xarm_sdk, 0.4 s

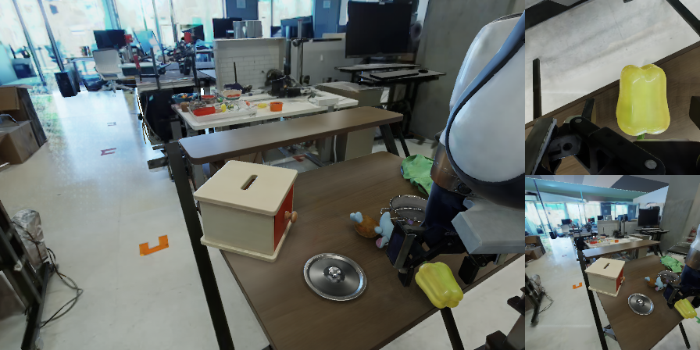R 454 121 18, 0 0 -100, 33 94 0, 88. Camera 264 457 356, 84 -30 -46, -35 -94 -2
arm.set_servo_cartesian([454.5, 121.4, 18.0, 180.0, 0.2, 160.9])
arm.set_gripper_position(844)

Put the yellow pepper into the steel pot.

arm.set_servo_cartesian([453.3, 121.3, 17.6, 180.0, 0.2, 160.9])
arm.set_gripper_position(807)
